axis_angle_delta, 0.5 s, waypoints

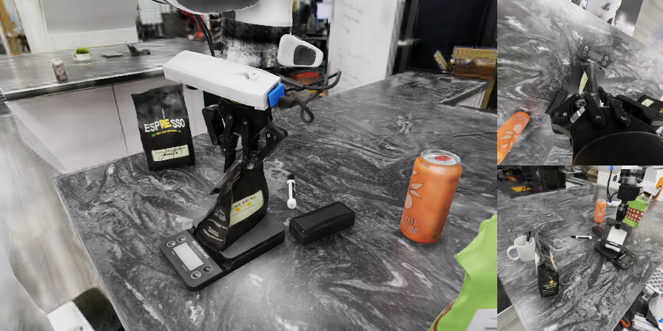R 347 -55 150, -7 16 -98, -17 97 17, 26. Camera 36 -367 388, 65 60 -47, 66 -75 -3

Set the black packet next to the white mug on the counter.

position: 0.7 -0.2 -0.4; rotation: 0.23 -0.90 0.38 2.4; gripper: 7.1
